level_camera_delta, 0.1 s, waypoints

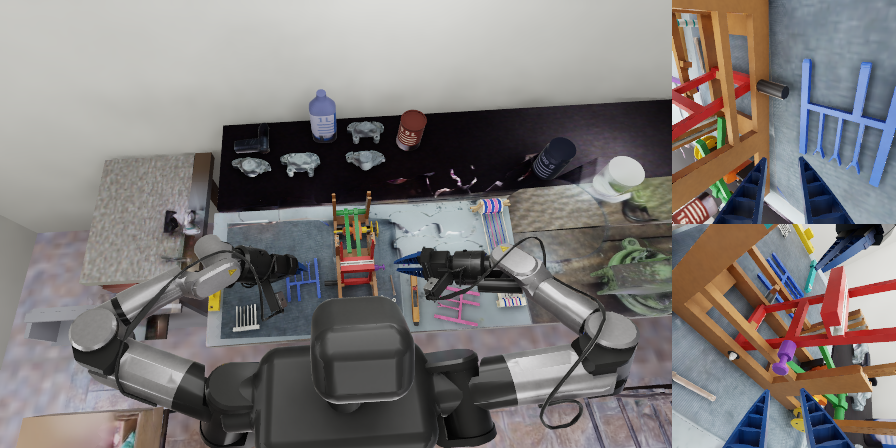R 160 1014 300, -85 50 15, -35 -77 54, 23. L -119 1030 292, 60 79 11, -79 61 -11, 24. Camera 1133, -2 92 39, 100 2 0

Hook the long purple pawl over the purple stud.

R515505510486511474499 L486494504479471488499
